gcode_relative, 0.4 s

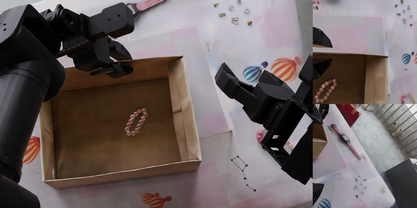R 404 -176 207, 84 10 -53, -21 -84 -50, 94. L 518 22 103, -8 -49 -87, -99 17 0, 19. Camera 156 61 966, 28 -9 -96, -29 -96 0

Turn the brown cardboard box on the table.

T1 G91 G1 X1.9 Y2.5 Z-0.8 A1.0 B0.0 C-0.5 S94.4
T2 G91 G1 X0.3 Y0.2 Z-0.5 A0.0 B0.0 C0.0 S3.4
